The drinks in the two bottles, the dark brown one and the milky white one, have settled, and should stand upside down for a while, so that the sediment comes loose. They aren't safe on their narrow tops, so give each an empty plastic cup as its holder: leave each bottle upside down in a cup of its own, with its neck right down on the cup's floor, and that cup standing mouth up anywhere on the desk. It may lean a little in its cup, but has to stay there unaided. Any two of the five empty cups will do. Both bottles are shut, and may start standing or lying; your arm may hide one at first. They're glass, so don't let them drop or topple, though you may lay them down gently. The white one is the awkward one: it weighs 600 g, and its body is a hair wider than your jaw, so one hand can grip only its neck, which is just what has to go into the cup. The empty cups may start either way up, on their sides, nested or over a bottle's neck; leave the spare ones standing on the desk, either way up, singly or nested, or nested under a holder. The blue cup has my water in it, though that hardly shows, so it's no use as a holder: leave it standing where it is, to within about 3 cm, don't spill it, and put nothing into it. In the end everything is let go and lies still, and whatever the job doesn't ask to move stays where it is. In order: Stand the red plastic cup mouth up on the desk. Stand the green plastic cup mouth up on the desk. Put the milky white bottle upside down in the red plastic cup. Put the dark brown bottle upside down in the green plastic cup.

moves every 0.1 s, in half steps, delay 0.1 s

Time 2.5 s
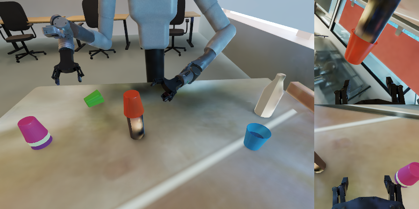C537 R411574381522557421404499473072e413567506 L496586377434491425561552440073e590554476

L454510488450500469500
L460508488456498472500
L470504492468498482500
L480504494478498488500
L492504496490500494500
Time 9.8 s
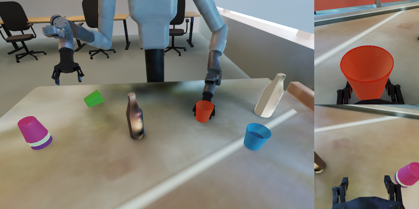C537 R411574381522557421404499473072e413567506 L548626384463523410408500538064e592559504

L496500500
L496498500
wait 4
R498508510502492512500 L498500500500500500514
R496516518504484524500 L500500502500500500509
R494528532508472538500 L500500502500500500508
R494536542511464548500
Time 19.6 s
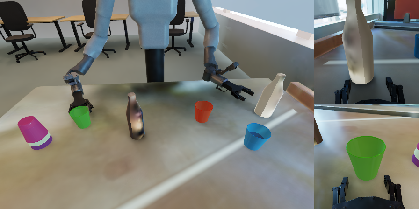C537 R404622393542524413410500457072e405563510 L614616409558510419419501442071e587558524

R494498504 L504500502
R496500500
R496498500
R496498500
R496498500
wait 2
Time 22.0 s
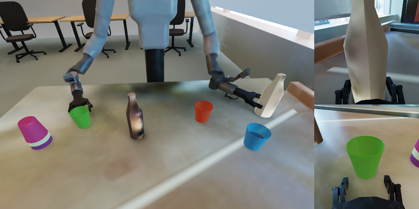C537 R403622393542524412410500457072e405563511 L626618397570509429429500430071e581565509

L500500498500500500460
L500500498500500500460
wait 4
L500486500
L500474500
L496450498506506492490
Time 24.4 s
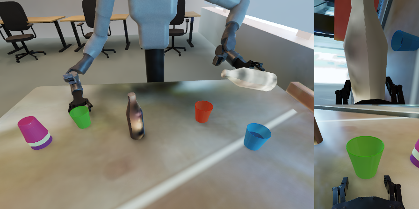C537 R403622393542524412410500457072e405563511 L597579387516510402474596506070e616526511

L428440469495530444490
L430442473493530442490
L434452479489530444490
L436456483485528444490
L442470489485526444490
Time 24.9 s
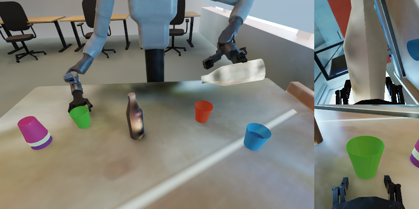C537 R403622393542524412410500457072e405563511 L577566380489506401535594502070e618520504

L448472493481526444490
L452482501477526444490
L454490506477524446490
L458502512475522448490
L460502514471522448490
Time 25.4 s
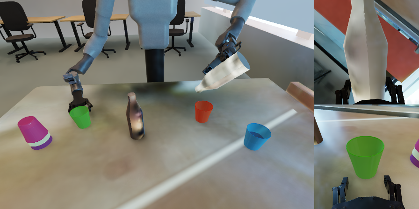C537 R403622393542524412410500457072e405563511 L563564381466501406574562474070e618520501

L462510516467522448490
L462508518465522452490
L468508516468516458490
L472504514468514464490
L478500508476510476490
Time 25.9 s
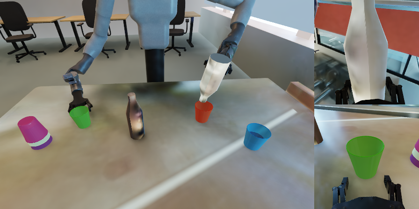C537 R403622393542524412410500457072e405563511 L552567387447495415584513447070e617524500

L486498504484506486490
L494492500490502494490
L500490498
L500490498
L498490500
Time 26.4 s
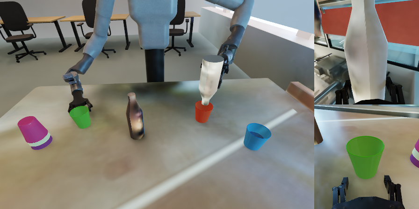C537 R403622393542524412410500457072e405563511 L550569388444494418583500444070e616526499

L498490500
L498490500
L498492500
L498494498
L500496498
L500496500
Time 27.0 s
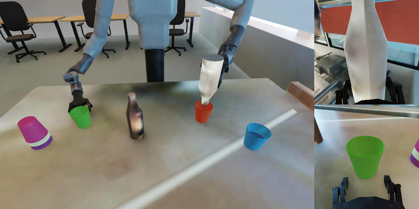C537 R403622393542524412410500457072e405563511 L550568388444493418583500444070e616526499

hold
hold
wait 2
L500514500
L500526500
L498546500
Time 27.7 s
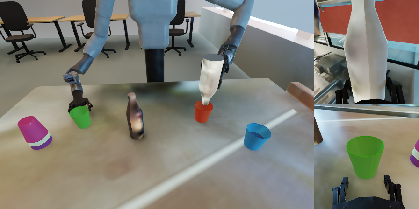C537 R403622393542524412410500457072e405563511 L550568387444492418583499444070e616527499

L496558500500498502490
L496558500
L498552500
L500546500
L498542500
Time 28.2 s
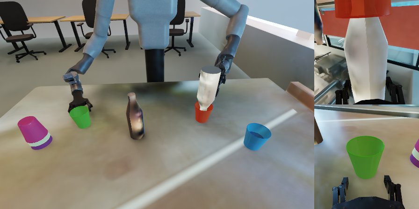C537 R403622393542524412410500457072e405563511 L550581387445491417583500445070e612536498

L496536500
L498530500
L498526500
L498526500
L496520502
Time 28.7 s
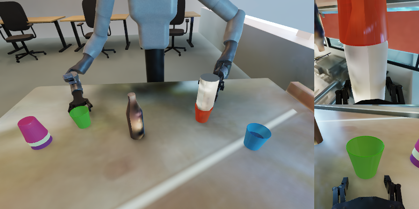C537 R403622393542524412410500457072e405563511 L550588387445491417583500445070e608541496

L498516500
L496512500e488516506
L498510500e490516508
L500508502
L500508502
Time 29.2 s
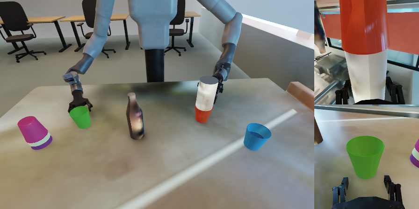C537 R403622393542524412410500457072e405563512 L550591387445491417583500444070e606544497

L498508502
L498508502
L498508502
L498508502
L498506502
L498506502
L500506502
L500506502
L500504502
L500504502
L500504502
L500504502
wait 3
R508484520498500500500 L500502502500500500514
R518466542496498498500
R537448570492496496500
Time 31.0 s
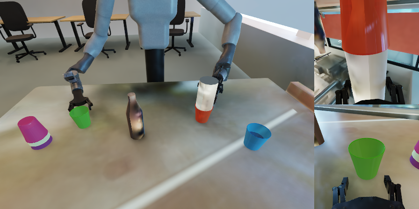C537 R404619396542523412410500457072e406562515 L550591387445491417583500445071e606545497

R551434585490494496500
R581440557490490494500 L508496512
R604448519490488494500 L516498524
R620466475492486494500 L526502536
R619484451494486494500 L530502542
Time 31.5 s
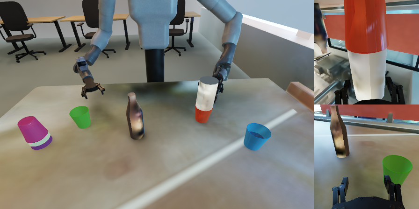C537 R423606406549514414413499450072e410559529 L552592391445491417583500444072e607544499

R615498431494488496500 L526500534
R609512425496488498500 L518500522e502496524
R601528419498490498500 L508496510e496504520
R597538415500494498500e547532405 L504496500
R585538423502494498500e543524412 L500494498
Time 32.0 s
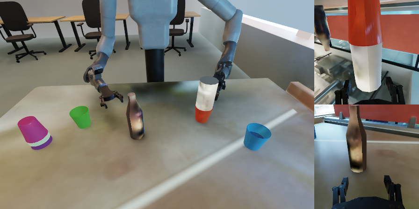C537 R449610390558512419419499442072e418566515 L556593397444492417583500444072e608542503

R575534431 L500494498
R551524447500496500500 L502494498
R540516466 L502494496
R518506482 L502496498
R510502494 Le496506508
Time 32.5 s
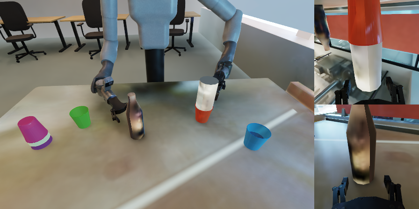C537 R463617377560512421421500439072e425570499 L556593397445491417583500444072e608542504

R504500498 Le496506508
R504500500
R504498500
R504500500
hold
hold
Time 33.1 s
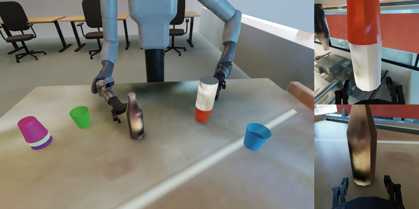C537 R463617376560512421421500439072e425570498 L556592397445491417583500445072e608542504

hold
hold
R510500490
R520502480
R532502468
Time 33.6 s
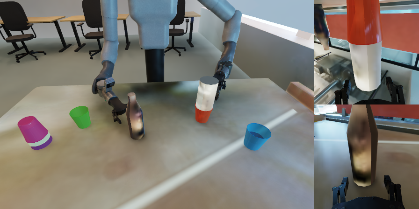C537 R464617376560512421421500439072e425570497 L556592397445491417583500445072e608542505

R538504460
R536502458
R528502462
R520502470e498492464
R518502476e494492470
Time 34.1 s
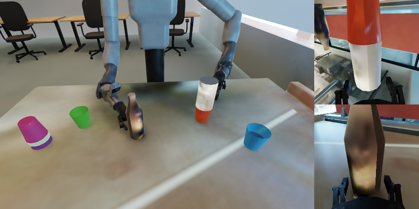C537 R473618366560512421420500439072e430569487 L556592397445491417583500445072e608542505

R510504486
R504502492
R502502496
hold
R500500498500500500460
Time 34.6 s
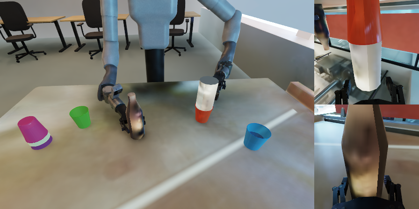C537 R475619363560512421421500439072e429568483 L556592397445491417583500445072e608542505

R500500498500500500460
R500500500500500500460
R500500500500500500460
R500500500500500500460
hold
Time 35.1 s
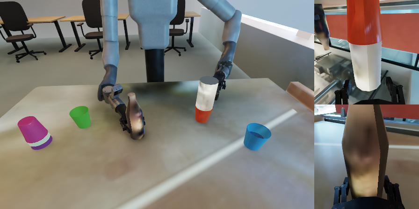C537 R475619363561512421421500439065e430568483 L556592397445491417583500445072e608542505

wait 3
R500488500
R500474500
R494454500496500504490
R488438498490500508490
R468422500474500524490
R450412505462498540490
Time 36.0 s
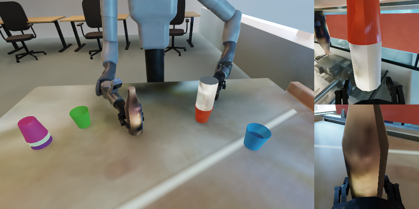C537 R473611364560513421421493439065e426569489 L556592397445491417583500445072e608542505

R440408507456498546490e428490537
R442408509454498546490e430484531
R448418511457496548490
R450424509459498548490
R448430507459500548490
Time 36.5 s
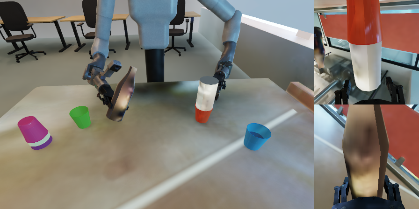C537 R459592366556509418437440450065e411566497 L556592397445491417583500445072e608542505

R450434505459500548490
R452442505459500550490
R454446504459500550490
R456452506461502548490
R458454504461502548490
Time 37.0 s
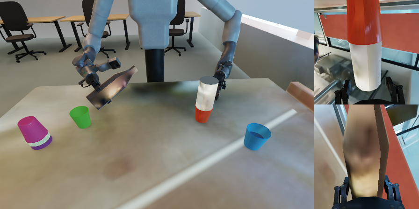C537 R447579367553505415475405479065e400561501 L556592397445491417583500445072e608542505

R458458504461504550490
R458460502461504550490
R460462504463504550490
R458464506463504552490
R458466508463504552490
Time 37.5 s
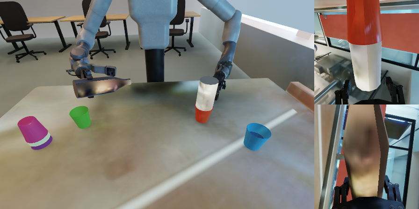C537 R437572368550500413523404513065e391555504 L556592397445491417583500445072e608542505

R458468508463506550490
R456472510463506550490
R454474512465506552490
R452478517465508552490
R450480519465508552490
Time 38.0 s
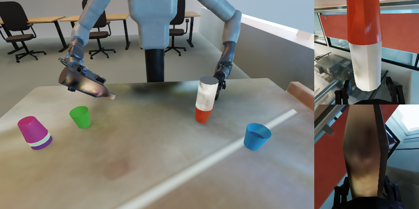C537 R426567371546495412566435538065e384548507 L556592397445491417583500445072e608542505

R448488523467508552490
R442492527465508554490
R446498525471508548490
R452498523474508542490
R464494514480508530490
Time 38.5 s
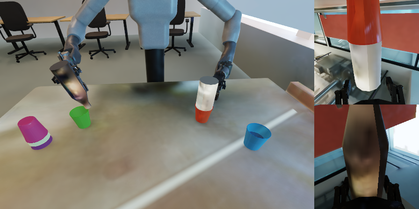C537 R414566378544491411588485545065e380542512 L556592397445491417583500445072e608542505

R472494508486506518490
R486492504492502508490
R492490500
R496488498
R496488498
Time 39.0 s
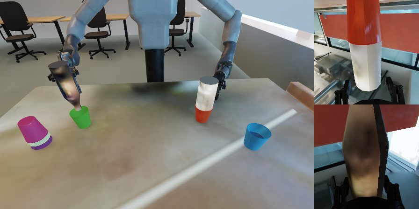C537 R410567380543490410590498543065e379541513 L556592397445491417583500445072e608542505

R496488498
R496488498
R498492498
R500494498
R500496498
R500496498
hold
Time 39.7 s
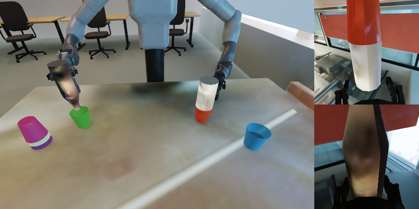C537 R409566379543489410590499543065e379541513 L556592397445491417583500445072e608542505

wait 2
R500510500
R500522500
R502546502
R504556502
R502556502
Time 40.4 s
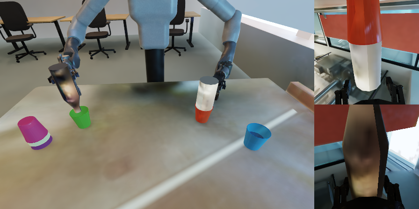C537 R409570379543488410590500543065e381544512 L556592397445491417583500445072e608542505

R502550502
R502548500
R502548500
R502540500
R502534500e504506486
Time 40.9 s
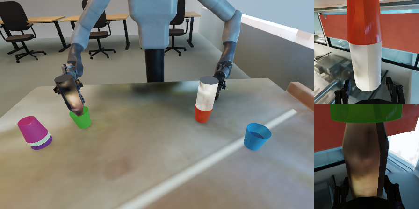C537 R409581380543488410590499543065e385549509 L556592397445491417583500445072e608542505

R502528500e500502486
R502528500
R502524502
R502522502
R502518502
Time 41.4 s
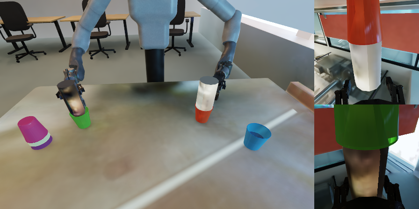C537 R409587379543488410590499543065e387551506 L556592397445491417583500445072e608542505

R504516502
R504514502
R504514502
R502510500
R504508502
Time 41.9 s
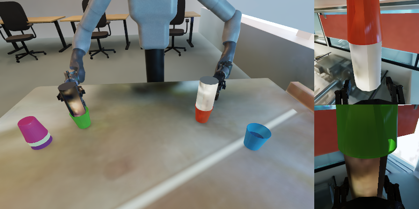C537 R409589379543488410590499543065e388552505 L556592397445491417583500444072e608542505

R504506502
R504506502
R504506502
R504506502
R502504502
R502504502
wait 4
R500502502500500502514
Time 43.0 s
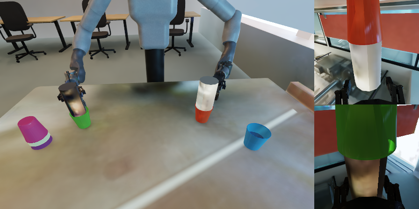C537 R409590379543488410590499543065e388552505 L556592397445491417583500444072e608542505

R500502502500500502508
R498502502502500500507
hold
R492502512
R488504522
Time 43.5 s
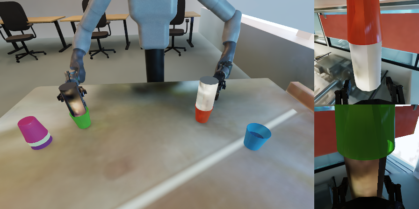C537 R409590380543489410590499543072e388552506 L556592397445491417583500444072e608542505

R478506540
R473504552
R473508550
R476506546
R482504532
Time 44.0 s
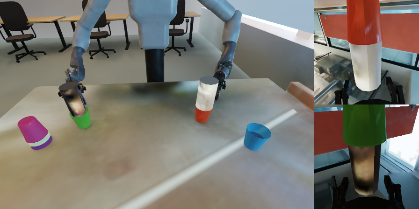C537 R405591389543489410590499543072e386549511 L556592397445491417583500444072e608542505

R488502522
R494500510
R496498504
R498496500
R498496500
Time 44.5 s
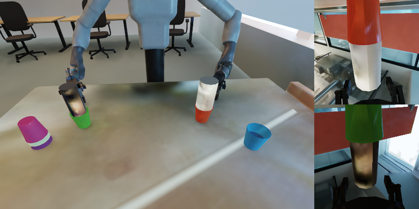C537 R403592395543489410590499543072e385547514 L556592397445491417583500444072e608542505

R498496498
R498498498
hold
hold
hold
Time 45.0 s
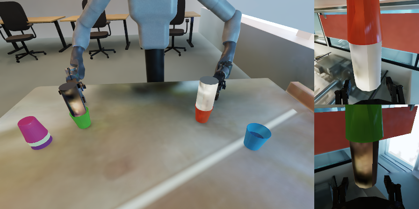C537 R403592395543489410590499543072e385547514 L556592397445491417583500444072e608542505

hold
hold
hold
hold
hold
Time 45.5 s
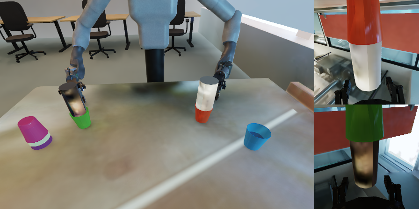C537 R403592394543489410590499543072e385547514 L556592397445491417583500444072e608542505

done
